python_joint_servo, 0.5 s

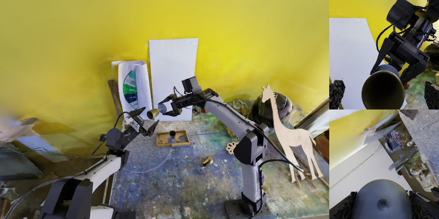R joints 27 120 121 -42 -45 89, 425 48 300, 14 88 -46, -57 -31 -76, 59. L joints -15 82 37 62 34 6, 362 110 326, 61 -75 24, -71 -66 -26, 93. Camera -59 71 810, 68 -5 -73, -9 -100 -2
right.servo_j([0.479, 2.092, 2.112, -0.737, -0.792, 1.545])
right.gripper.move(0.059)
left.servo_j([-0.265, 1.434, 0.643, 1.087, 0.589, 0.111])
left.gripper.move(0.093)

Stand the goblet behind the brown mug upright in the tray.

right.servo_j([0.479, 2.092, 2.112, -0.737, -0.791, 1.545])
right.gripper.move(0.053)
left.servo_j([-0.280, 1.471, 0.683, 1.066, 0.566, 0.121])
left.gripper.move(0.088)
